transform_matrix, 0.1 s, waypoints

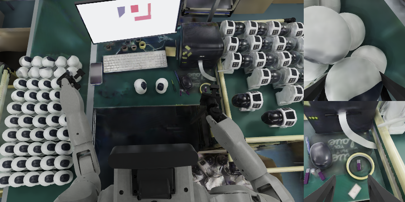R 505 -345 93, 80 -10 -59, -13 -99 0, 50. L 610 473 42, 36 29 -89, -62 -63 -46, 72. Camera 140 6 1165, 29 -2 -96, -4 -100 1
right matrix: 0.584 -0.126 0.802 0.505 -0.073 -0.992 -0.103 -0.345 0.808 0.001 -0.589 0.093; gripper: 0.050
left matrix: 0.695 -0.622 0.359 0.610 -0.717 -0.632 0.294 0.473 0.044 -0.462 -0.886 0.042; gripper: 0.072

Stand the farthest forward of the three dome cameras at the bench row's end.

right matrix: 0.589 -0.122 0.799 0.505 -0.073 -0.992 -0.098 -0.345 0.805 0.000 -0.593 0.093
left matrix: 0.694 -0.621 0.364 0.610 -0.719 -0.632 0.291 0.465 0.049 -0.464 -0.885 0.067; gripper: 0.032
